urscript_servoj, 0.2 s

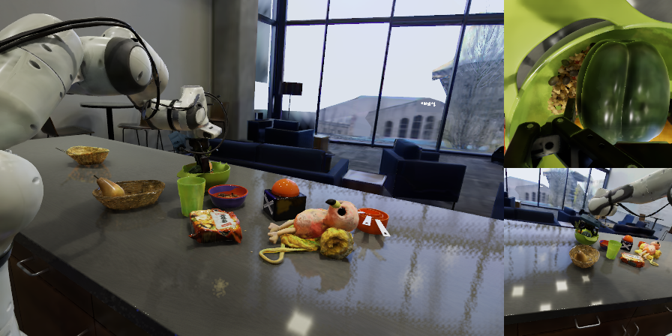R joints 14 46 -3 -73 1 134 53, 791 169 60, 23 3 -97, 63 75 17, 88. Camera -123 -466 387, 88 41 -26, 43 -90 4
servoj([0.2481, 0.8112, -0.0487, -1.2731, 0.0094, 2.3348, 0.9215])
rq_move(0)

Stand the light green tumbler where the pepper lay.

servoj([0.2543, 0.7097, -0.0517, -1.3290, 0.0047, 2.2916, 0.9249])
